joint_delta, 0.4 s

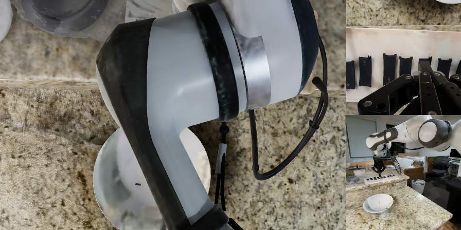R joints 9 44 9 -60 -7 103 19, 732 183 164, -2 -3 -100, 2 100 -3, 2. Camera 554 222 803, 12 1 -99, 3 -100 -1

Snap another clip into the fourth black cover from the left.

R498505505506506510488499
